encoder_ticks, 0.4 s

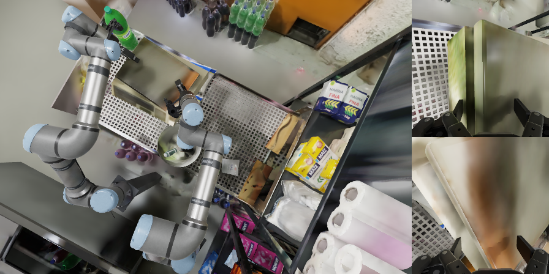R joints 110 -60 73 -134 -70 -131, 684 238 294, 33 49 -81, 30 76 58, 88. L joints 115 -51 50 -80 -126 25, 671 537 290, 14 -59 -80, 0 -81 59, 82. Camera 493 -39 1333, 6 5 -100, 58 -81 -1
3296,1368,2879,525,1254,557,88,3357,1468,2614,1133,612,2330,82

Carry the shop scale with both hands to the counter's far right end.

3287,1372,2872,528,1268,546,88,3343,1471,2611,1125,603,2316,82
